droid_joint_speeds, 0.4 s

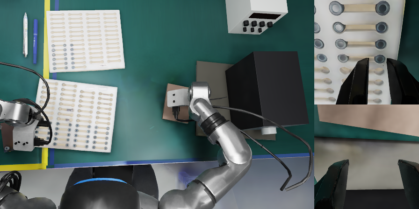R joints -67 -67 69 5 -9 36 76, 276 -281 62, -5 -27 -96, 100 -5 -3, 45. L joints -53 67 -42 15 41 -80 -62, 235 212 33, -1 -1 -100, 12 99 -1, 16. Camera 143 -6 846, 17 -18 -97, -4 -98 17

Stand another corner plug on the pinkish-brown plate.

[0.06, -0.25, -0.01, 0.00, 0.02, -0.92, -0.14, 0.55, 0.05, -0.04, 0.06, 0.01, 0.12, -0.01, 0.07, 0.80]
